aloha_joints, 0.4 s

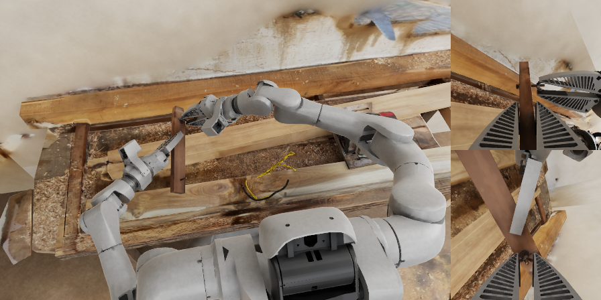R joints -12 -34 -74 -99 -24 -3 41, 587 163 252, 38 66 -65, 36 54 76, 22. L joints 84 15 -25 -111 -50 58 -30, 542 205 221, 76 -60 -26, -26 -64 72, 27. Camera -115 138 1203, 51 -8 -86, -16 -99 0
[1.463, 0.261, -0.436, -1.936, -0.880, 1.007, -0.517, 0.22, -0.206, -0.586, -1.299, -1.722, -0.421, -0.046, 0.720, 0.18]

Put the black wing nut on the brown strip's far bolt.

[1.463, 0.261, -0.437, -1.939, -0.881, 1.010, -0.516, 0.00, -0.248, -0.558, -1.251, -1.752, -0.339, -0.223, 0.777, 0.00]
